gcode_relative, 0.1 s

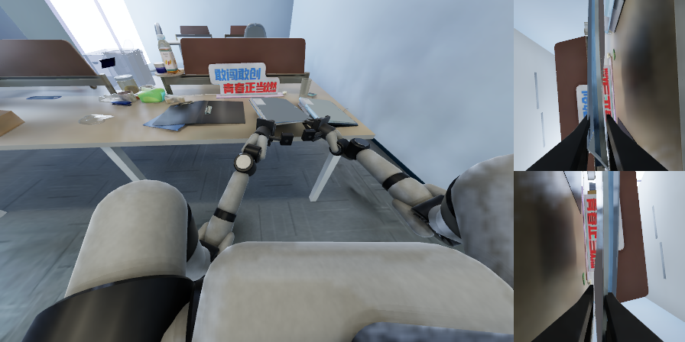R 675 -153 75, 80 60 2, 3 -7 100, 8. L 624 1 89, 92 -38 -5, -2 6 -100, 15. Base. Camera 64 62 383, 69 0 -72, 0 -100 0

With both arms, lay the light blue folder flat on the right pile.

T1 G91 G1 X0.0 Y0.0 Z0.0 A0.0 B0.0 C0.0 S0.0
T2 G91 G1 X0.0 Y0.0 Z0.0 A0.0 B0.0 C0.0 S0.0
M100 (base) 3.4 -3.5 -0.4
